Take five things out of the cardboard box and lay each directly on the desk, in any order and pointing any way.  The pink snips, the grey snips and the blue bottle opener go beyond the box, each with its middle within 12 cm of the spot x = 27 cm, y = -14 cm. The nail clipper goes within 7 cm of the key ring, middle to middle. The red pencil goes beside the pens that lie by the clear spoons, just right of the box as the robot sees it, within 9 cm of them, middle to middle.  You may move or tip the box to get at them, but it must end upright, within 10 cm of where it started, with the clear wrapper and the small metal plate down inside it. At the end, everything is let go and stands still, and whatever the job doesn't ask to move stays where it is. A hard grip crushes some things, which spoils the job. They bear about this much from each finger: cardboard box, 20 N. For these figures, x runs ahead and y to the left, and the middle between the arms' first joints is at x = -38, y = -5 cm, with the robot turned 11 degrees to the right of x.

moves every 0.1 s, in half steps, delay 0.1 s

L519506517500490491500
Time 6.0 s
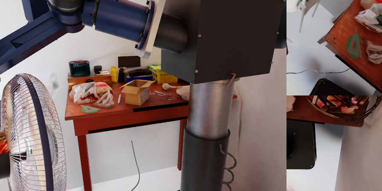C520 R614539543498600501591501541075 L409518439475582552555468577074

R503504498 L539514533499480482500
R503504498 L561532544494470473500
L579544555492462465500
L588552559489458465500
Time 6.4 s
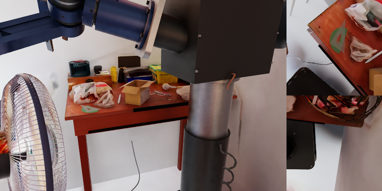C520 R614539543498600501591501541075 L420521449481586548532459586074

L591554559490454462500
L597558563488452463500
L597558567487448464500
L602560576488446466500
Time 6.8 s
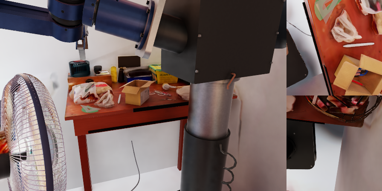C520 R614539543498600501591501541075 L440532463492593537484462591074

L607558580490446469500
L608560579491446471500
L607558580492444470500
L608558579491442471500
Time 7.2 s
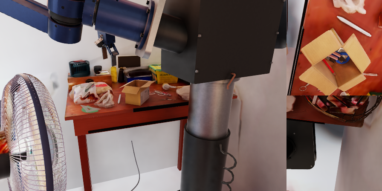C520 R614539543498600501591501541075 L463544481502595530437478575074

L606556576489440472500
L585546558492452477500
L562538541493462483500
L530520520495480491500
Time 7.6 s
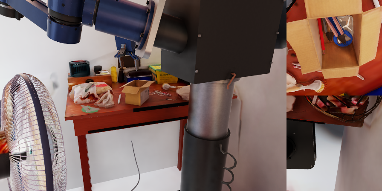C520 R614539543498600501591501541075 L484555497510596526408499539074

L506506503
hold
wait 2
L489538451515508494500
L480578403530518488500
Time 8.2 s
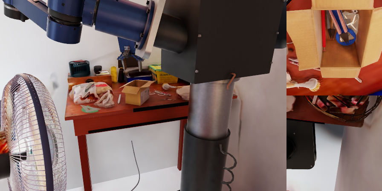C520 R614539543498600501591501541075 L485559494514594530409500541074

L483594416531520485500
L495598450530518483500
L502598476527514483500
L504594495523510485500
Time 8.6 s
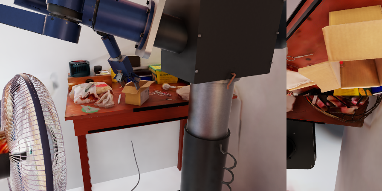C520 R614539543498600501591501541075 L484576484529583548415499553074

L513570511513504490500
L516552521503502496500
L513520520
L508502509
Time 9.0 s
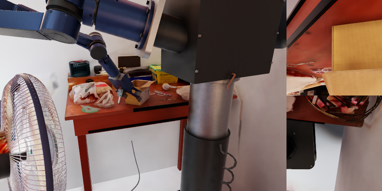C520 R614539543498600501591501541075 L486589487535577553417500555074

L500480500
L496462493
L496452497497498504500
L501448502492498507500
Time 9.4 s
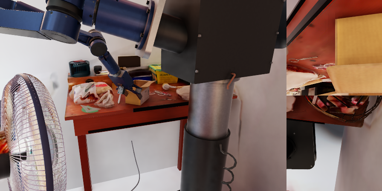C520 R614539543498600501591501541075 L486583486534578552416500555074

L510444510485496511500
L515444519480492513500
L528436517473490517500
L534434508463486521500
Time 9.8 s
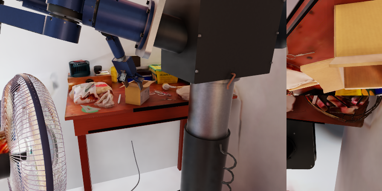C520 R614539543498600501591501541075 L488572488522589540413500549074

L555464549476480534500
L568488597492476548500
L562510591497486543500
L565528567496496534500
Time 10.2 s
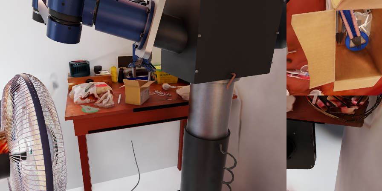C520 R614539543498600501591501541075 L498567501493595530409482537074

L532556544493498520500
L504576532492498507500
L482548517
L468508513
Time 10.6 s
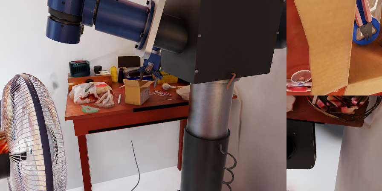C520 R614539543498600501591501541075 L502578510480595526411472536074

L477478508500500500495
L492462502500500500495
L497458502496500493492
L492462502491498489492
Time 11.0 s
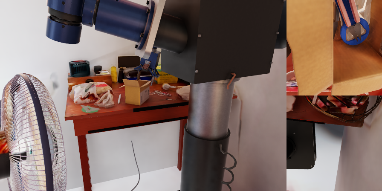C520 R614539543498600501591501541075 L499574511481595524411473537070

L491478509483496482492
L494490517476498474492
L505518520478496478492
L517542522483496482492
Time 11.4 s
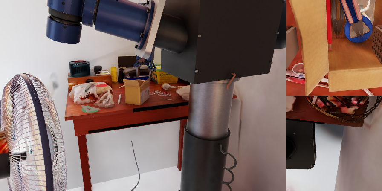C520 R614539543498600501591501541075 L498570514495599511408491538059

L521554521490500490492
L514554522497500499492
L507530512500498500492
L501508502500500500492
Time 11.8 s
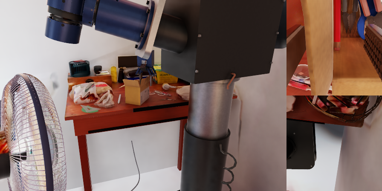C520 R614539543498600501591501541075 L502580518501600505407499538047

L498500501500500500492
L500500500500500500492
L499500498500500500492
L499500498500500500492
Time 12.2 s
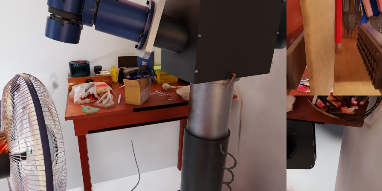C520 R614539543498600501591501541075 L502581519502600505407500538036

L500500500500500500492
L500500500500500500492
L500500500500500500492
L500500500500500500492
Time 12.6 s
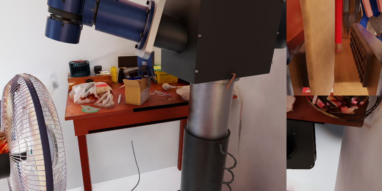C520 R614539543498600501591501541075 L502581518502600505407500538024

L500500500500500500492
L500500500500500500492
L500500500500500500492
L500500500500500500494
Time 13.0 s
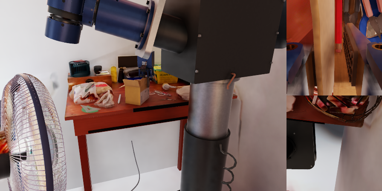C520 R614539543498600501591501541075 L502581518502600505407500538013

L500500500500500500495
hold
hold
hold
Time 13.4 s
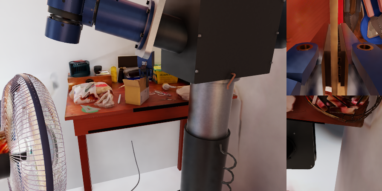C520 R614539543498600501591501541075 L502581518502600505407500538003

hold
L500500500500500500496
hold
L501490490510506497500
L501482481518514492500
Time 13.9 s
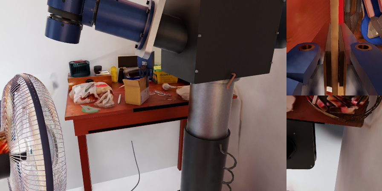C520 R614539543498600501591501541075 L502580518502600507408499539002

L494470481534520483500
L488460486545520475506
L486466499548522471500
L474472510546522472500
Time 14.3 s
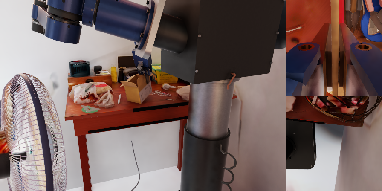C520 R614539543498600501591501541075 L503573516524590537416500554002

L477482515544520468500
L475490521542518465500
L471500518541510466500
L470508517540504464500
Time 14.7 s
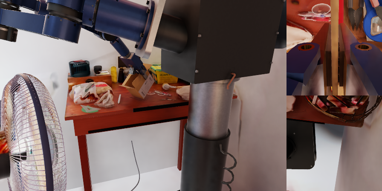C520 R614539543498600501591501541075 L499568521550563559424500565002

L480510509528500473500
L487518498515496482500
L501512497516494484500
L500512500511492491500
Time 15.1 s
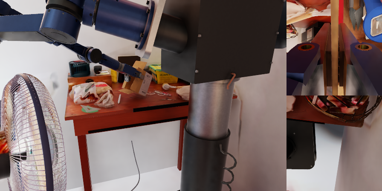C520 R614539543498600501591501541075 L497569522559543568425499566002

L497520499508486486500
L503514498516484484500
L507516496519482485500
L505522488517482486500
